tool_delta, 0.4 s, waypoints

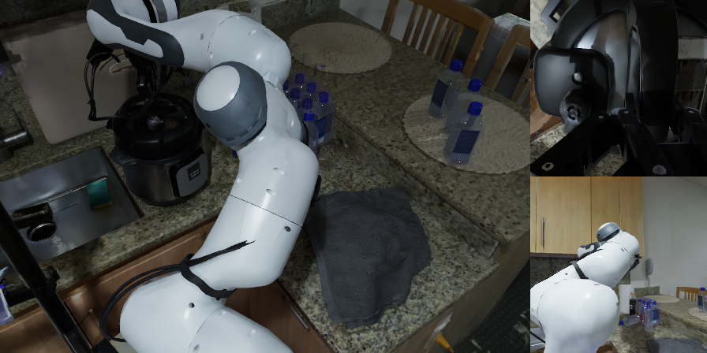R -286 643 928, 0 100 0, -3 0 100, 30. Camera 1093, 0 70 71, 100 0 0

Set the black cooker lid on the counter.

R436483454500500479470
